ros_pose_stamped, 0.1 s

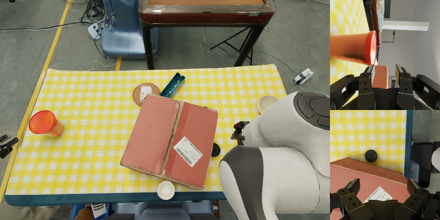R 327 -253 321, 0 0 -100, -100 2 0, 85. L 416 615 162, 65 -76 -4, 6 0 100, 38. Camera 228 -34 876, 40 0 -91, -1 -100 -1
right_pose: {position: {x: 0.3266, y: -0.2526, z: 0.3211}, orientation: {x: 0.698, y: -0.716, z: 0.000, w: 0.003}}
right_gripper: {position: 0.0849}
left_pose: {position: {x: 0.4158, y: 0.6146, z: 0.1617}, orientation: {x: 0.671, y: 0.265, z: 0.222, w: 0.656}}
left_gripper: {position: 0.0381}

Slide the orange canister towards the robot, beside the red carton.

left_pose: {position: {x: 0.4354, y: 0.6175, z: 0.1398}, orientation: {x: 0.662, y: 0.246, z: 0.247, w: 0.664}}
